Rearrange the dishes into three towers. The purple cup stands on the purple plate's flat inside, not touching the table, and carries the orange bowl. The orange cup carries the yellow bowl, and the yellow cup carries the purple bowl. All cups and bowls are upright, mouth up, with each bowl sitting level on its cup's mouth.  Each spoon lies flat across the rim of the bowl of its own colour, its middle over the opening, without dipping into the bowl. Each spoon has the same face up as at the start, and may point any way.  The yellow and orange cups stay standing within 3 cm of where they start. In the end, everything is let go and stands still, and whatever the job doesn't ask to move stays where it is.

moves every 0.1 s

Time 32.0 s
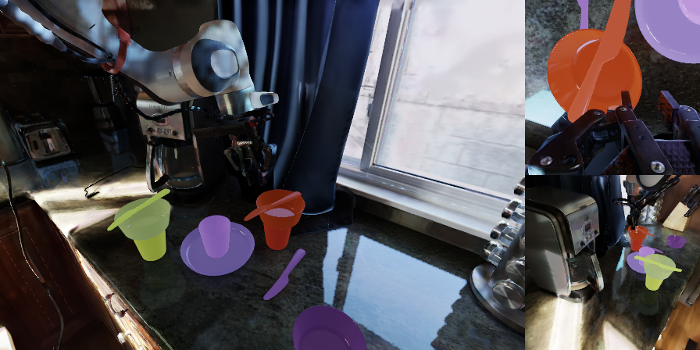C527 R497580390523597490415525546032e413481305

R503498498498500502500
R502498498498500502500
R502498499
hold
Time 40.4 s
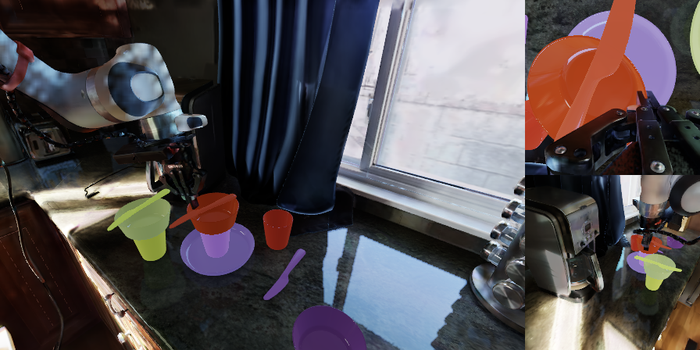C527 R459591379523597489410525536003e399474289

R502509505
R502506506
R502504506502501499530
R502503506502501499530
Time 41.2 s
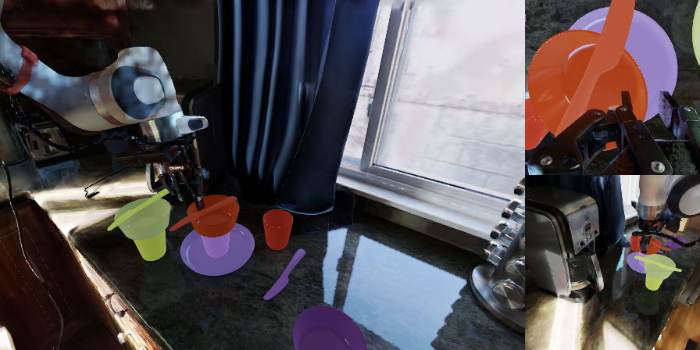C527 R459592381523597490410526536032e399474290

R497479503501498501500
R495474500501496503500
R492474496501489506500
R489476494501484510500
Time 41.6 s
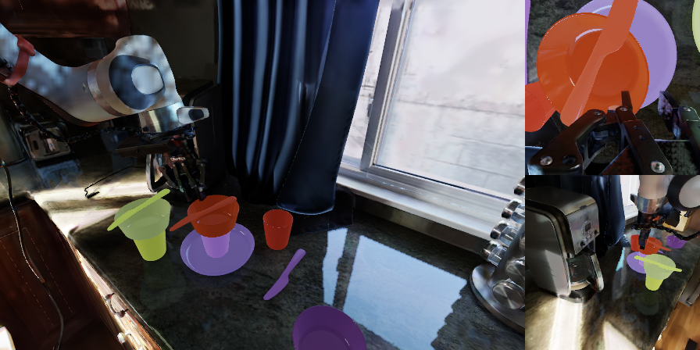C527 R460586384523597493408524532032e398473289

R488479492501479513500
R488482491501477514500
R486484491501476515500
R483486491500476516500
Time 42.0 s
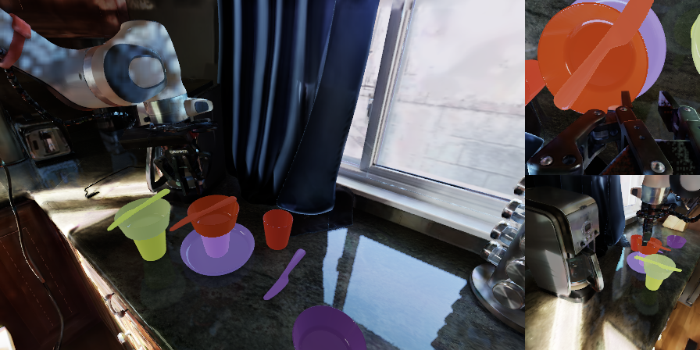C527 R458582383513599499402514512032e397473286

R480487493499475516500
R478488494499475516500
R477490496499474516500
R476492496499474516500
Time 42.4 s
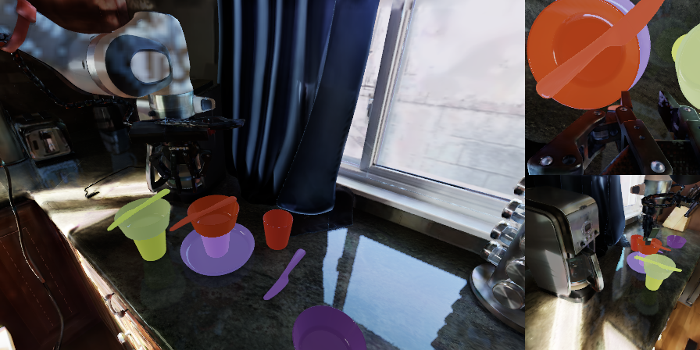C527 R455580382501600499401501488032e398473285

R476495497498474516500
R476497498497474517500
R481498500498481513500
R483499502498483512500
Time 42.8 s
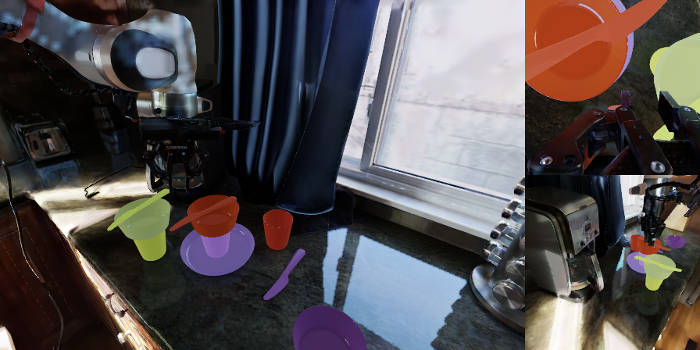C527 R451580380491599495406490468032e399473286

R483499502497483512500
R483499501497484512500
R483498502497486511500
R483498502498487511500
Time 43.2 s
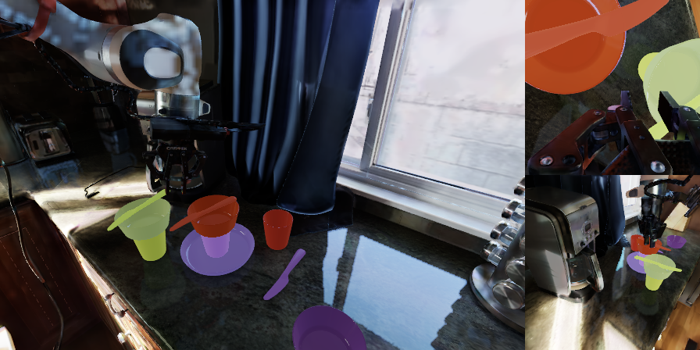C527 R448581380486598490412483456032e400474289

R483498502498489510500
R485497502499492508500
R488497501500494506500
R489496501500496506500
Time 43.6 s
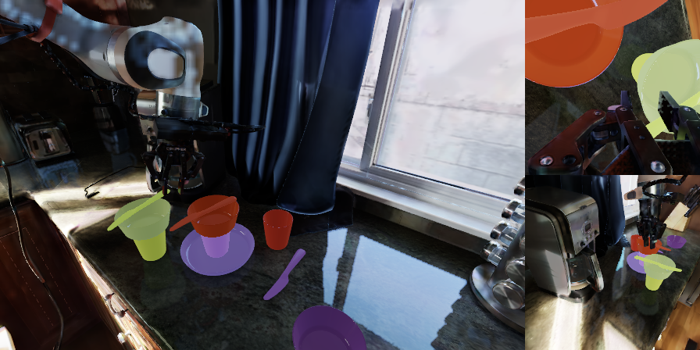C527 R447581380483598487415479451032e401474291

R490495500501497505500
R491495501501498505500
R491495501501498505500
R492496500500498504500
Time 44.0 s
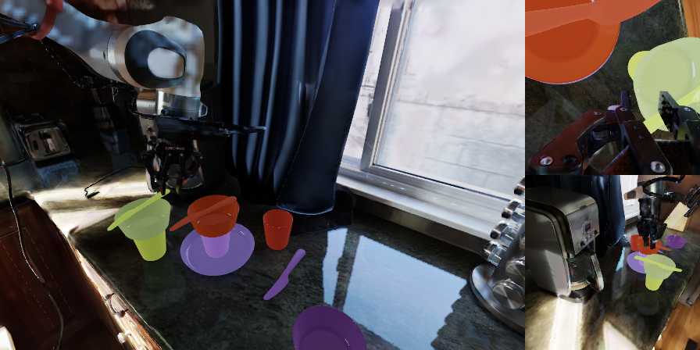C527 R445580380481597487417477450032e401474291

R495497500500499503500
R497498500
hold
hold
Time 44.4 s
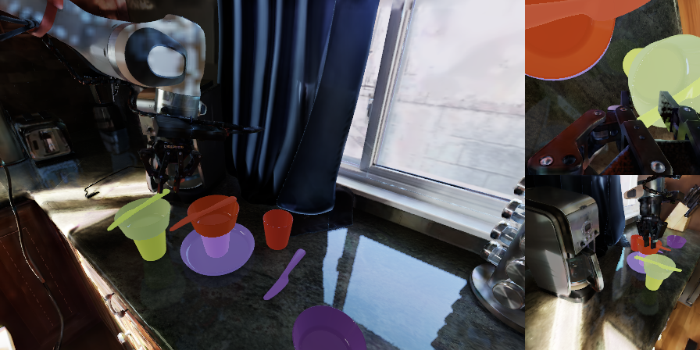C527 R444580380479597487418475449032e401474292

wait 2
R499510500
R498519499
R497526499
R497530499
R497530500
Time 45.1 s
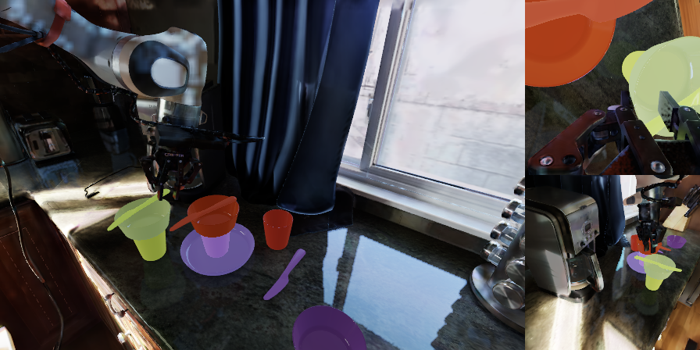C527 R443585380478596485418473450032e402475294

R498528500
R498523500503500498500
R499519501503500498500
R499513501503500498500
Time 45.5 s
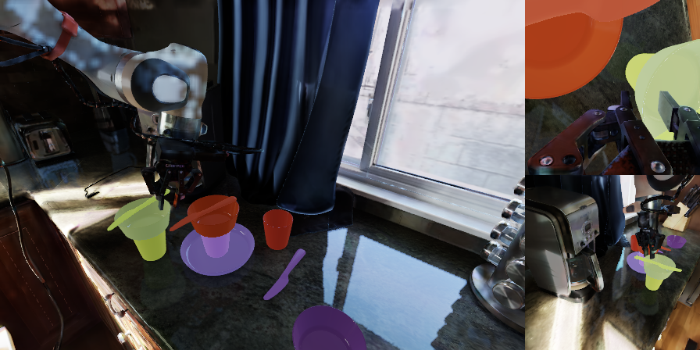C527 R443591379478596485418473450032e403475295

R499508501503500498500
R499505501503500498500
R499504502503500498500
R499504501503500498468
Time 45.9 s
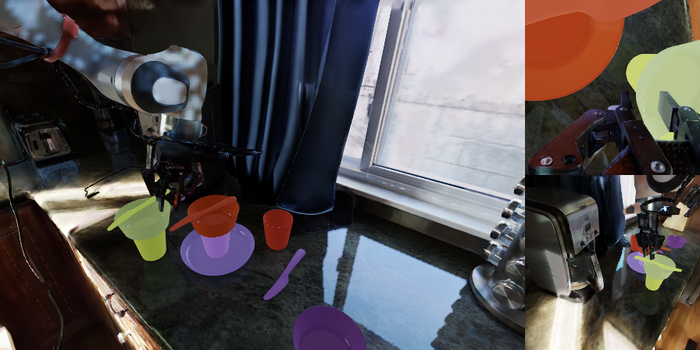C527 R443592379478596485418473449031e403475296

R500504501503500498468
R499503500502500499471
R498501499501500499481
R498499499501500500490
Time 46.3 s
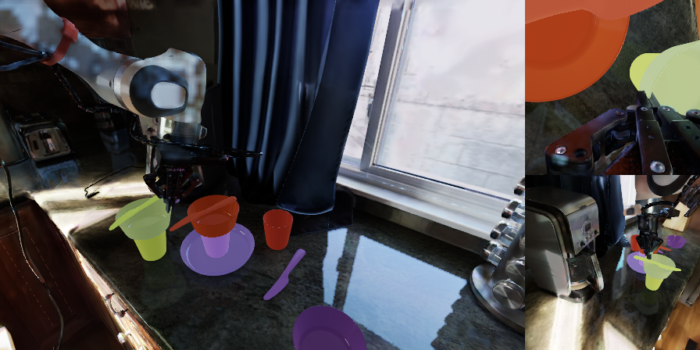C527 R443593380479597486418475449003e403475296

R499498499
hold
hold
hold
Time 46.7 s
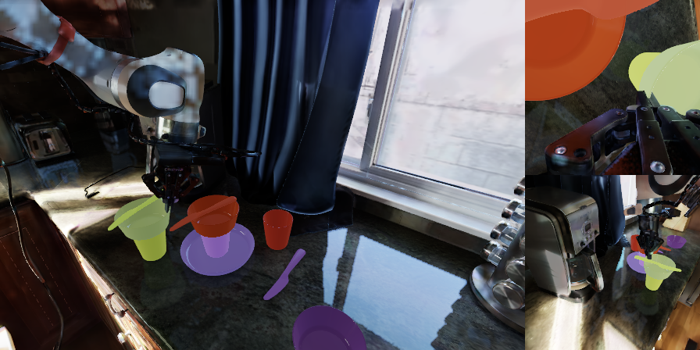C527 R443593380479597487418475449003e403475295

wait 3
R501494500
R501489500
R505476500500502500498
R509465499499504500498
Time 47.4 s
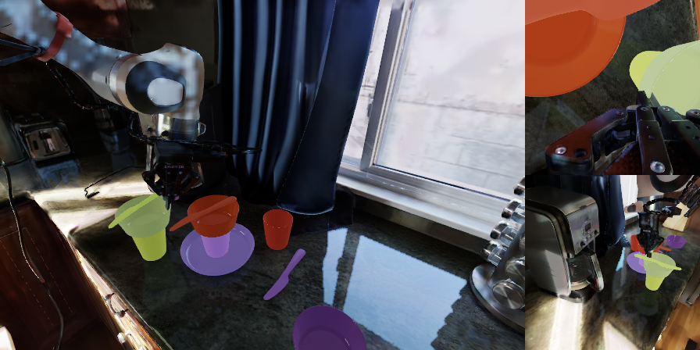C527 R444590380480597489417477449003e402475293

R521455497498510501498
R530449496498516501498
R541450495497522501498
R548453495497526501498
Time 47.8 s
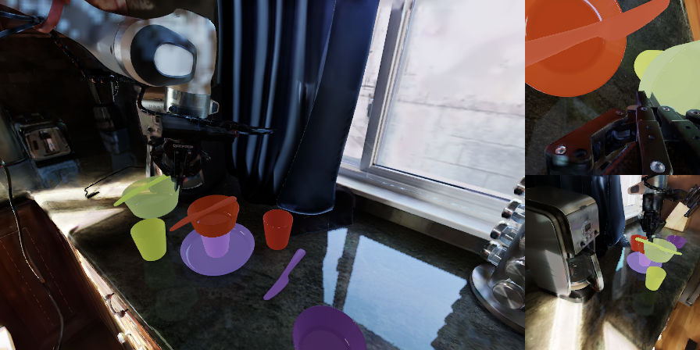C527 R451578379479597492412478458003e402474290

R548461496497526502498
R546468497496524502498
R540476498496521502498
R541482500495521502498
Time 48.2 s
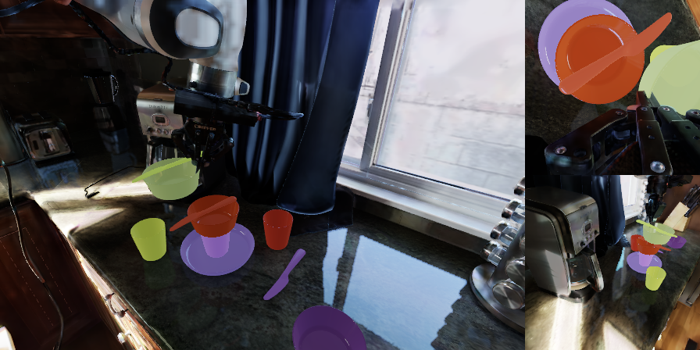C527 R466566377478598499404478481003e404474289

R544486501495521503498
R543488501495520503498
R546491501495520503498
R548493501496521503498
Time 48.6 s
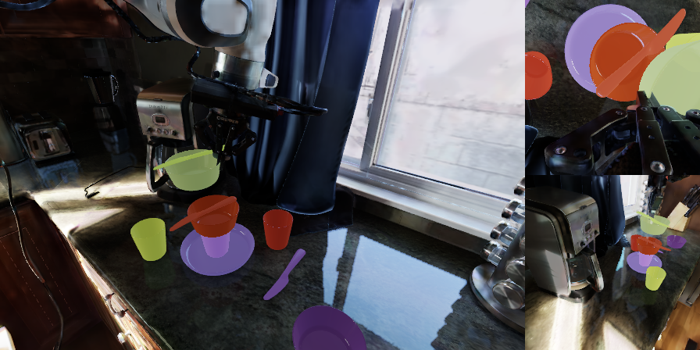C527 R478562376477597504403477499003e408475292

R546495501496520503498
R547500500495520503498
R548504500495520503498
R546506501495519503498
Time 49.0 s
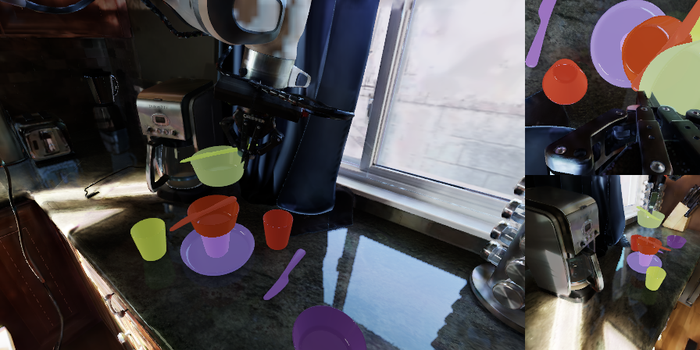C527 R491561375478597509404477517003e413478296

R546513501495520503498
R546518501495520503498
R542520501495519503498
R541527502496520502498
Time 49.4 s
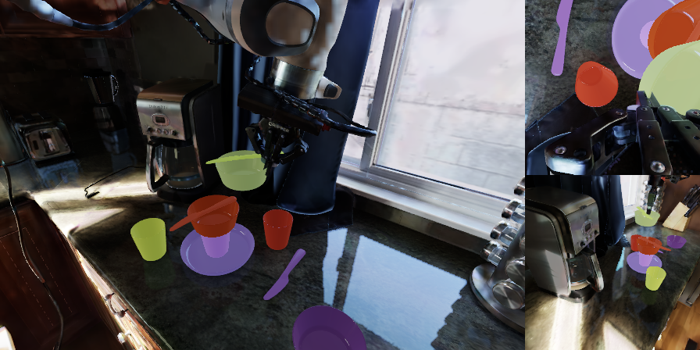C527 R503565374478597512410475534003e420481300

R541532503496521501498
R538533504497520501498
R533536504497518501498
R528536504497516500498
